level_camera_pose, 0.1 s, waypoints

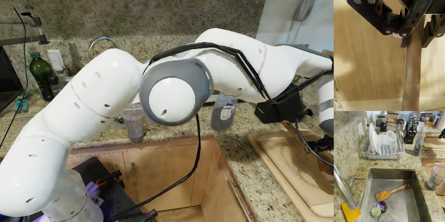R 502 464 438, 10 85 51, -99 13 -2, 27. Camera 739, 0 57 82, 100 0 0
R625616360510585551401513498027

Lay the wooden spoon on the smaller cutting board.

R633621357519584551402514514000
